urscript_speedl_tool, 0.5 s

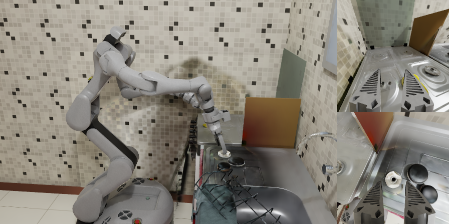R 293 778 1564, 33 94 8, 20 1 -98, 85. L 319 748 2060, 84 41 -35, -38 0 -92, 84. Base. Camera 825, 0 34 94, 100 0 0

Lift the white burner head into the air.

speedl(in_tool([0.007, 0.002, 0.005, 0.00, 0.01, -0.03]), a=5) # right
rq_move(73) # right
speedl(in_tool([0.000, 0.000, 0.000, 0.00, 0.00, 0.00]), a=5) # left
rq_move(75) # left
set_base([0.000, 0.000, 0.000])
